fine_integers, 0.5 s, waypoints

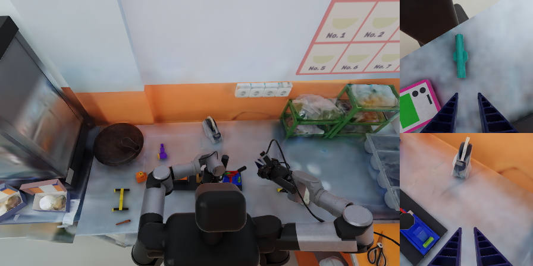R 394 -290 216, 72 38 -58, 57 -80 19, 19. L 232 -5 65, -46 19 -87, 49 87 -7, 28. Camera -100 49 1320, 53 -3 -85, -5 -100 1
39403,-29007,21612,-25153,-9463,-13836,1863,23180,-468,6480,-6851,-25301,-864,2838

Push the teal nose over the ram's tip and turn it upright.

39400,-28991,21614,-25157,-9467,-13835,1864,21694,-782,6322,-5830,-25174,-1820,2934
